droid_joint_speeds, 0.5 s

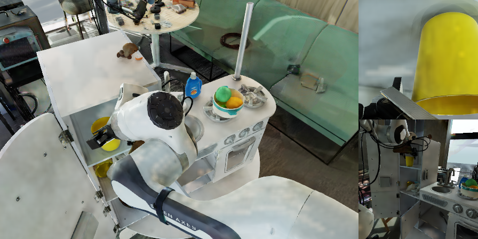R joints 9 -26 3 -131 3 150 -5, 569 116 223, 69 16 -71, -23 97 0, 88. Camera 84 221 780, 53 -40 -75, -60 -80 0

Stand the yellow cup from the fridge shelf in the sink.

[0.00, 0.00, 0.00, 0.00, 0.00, 0.00, 0.00, 0.00]
